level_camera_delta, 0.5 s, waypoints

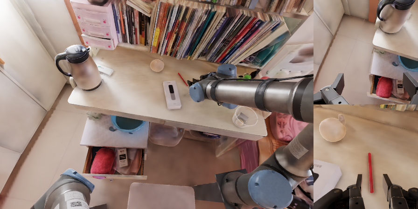R 264 702 591, -37 51 77, 90 1 43, 33. L -454 355 246, -6 88 47, 98 -2 18, 88. Camera 770, 6 86 51, 100 -7 0

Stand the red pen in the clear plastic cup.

R493518515502498500499
